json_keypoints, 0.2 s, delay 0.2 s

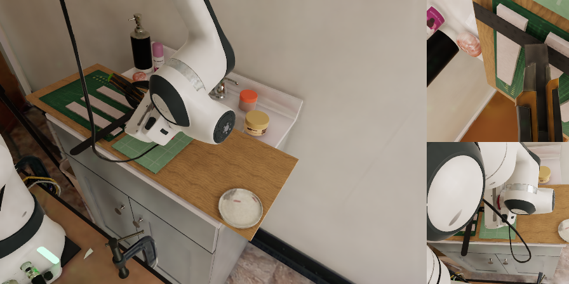R 388 63 105, 24 93 -27, -82 4 -58, 31. Camera -36 -420 533, 63 34 -70, 53 -85 7
{"arm": {"points": [360.0, -49.1, 137.8, 409.2, 61.8, 119.8, 367.4, 63.7, 90.2]}}

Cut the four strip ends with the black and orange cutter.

{"arm": {"points": [362.4, -48.5, 135.7, 403.2, 63.1, 112.2, 376.8, 64.1, 93.6]}}
